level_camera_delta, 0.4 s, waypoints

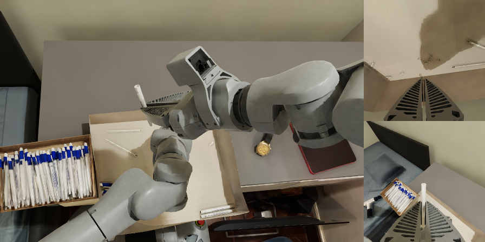R 21 559 244, -52 80 29, 63 14 76, 8. L 96 830 309, 8 77 64, -100 4 8, 4. Camera 881, 14 92 37, 99 -15 0

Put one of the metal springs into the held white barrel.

R500500500500500500497 L443405507544523477498
